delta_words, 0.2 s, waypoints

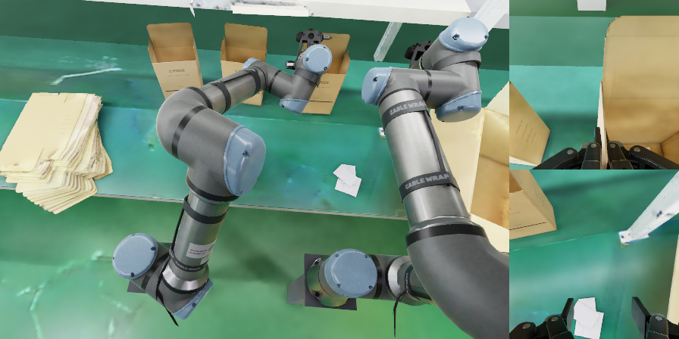R 443 642 568, 6 96 26, 97 0 -25, 66. L 191 728 829, 2 71 70, 100 0 -3, 3. Camera 955, 2 88 47, 100 -2 0

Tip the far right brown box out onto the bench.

R right 0 tipaway 0 L left 5 up 15 near 97 tipnear 2 ccw 1 close 3
